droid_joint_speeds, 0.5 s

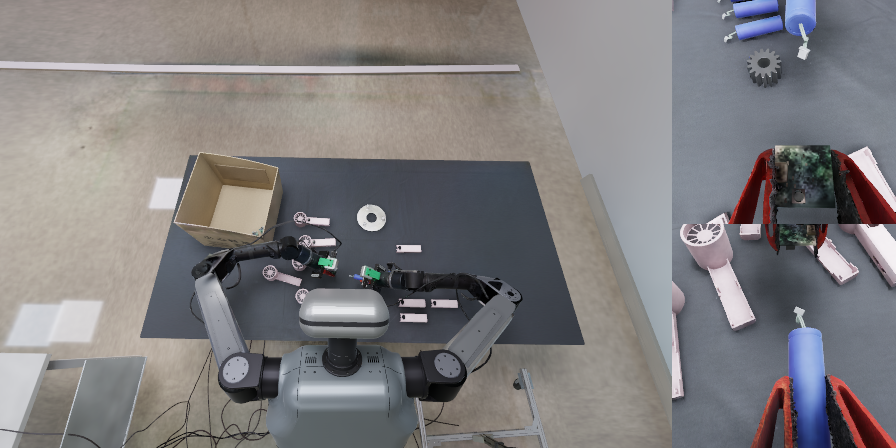R joints 13 125 -39 -44 -45 20, 311 -100 130, 21 68 -70, 96 -29 0, 19. L joints -20 146 -69 -4 46 40, 346 21 116, -20 -68 -70, -96 28 -1, 27. Camera 73 28 1246, 39 -2 -92, -1 -100 2

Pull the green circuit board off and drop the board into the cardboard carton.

[-0.05, -0.08, 0.06, -0.19, -0.03, 0.21, 1.00, -0.08, -0.10, 0.05, -0.06, -0.01, -0.01, 1.00]
